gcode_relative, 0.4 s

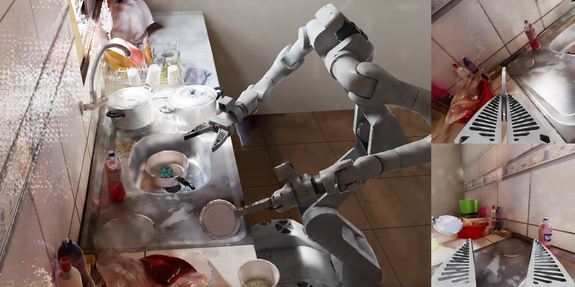R 473 52 203, 66 74 -6, 75 -67 -1, 117. L 379 439 201, 90 -8 -43, -31 -80 -51, 6. Camera 564 1572 1241, -8 -82 -56, -100 10 0

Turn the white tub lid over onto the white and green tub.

T1 G91 G1 X0.3 Y-0.5 Z0.3 A0.0 B0.0 C0.0 S118.2
T2 G91 G1 X-49.9 Y68.5 Z-20.6 A27.5 B-6.1 C0.1 S0.0
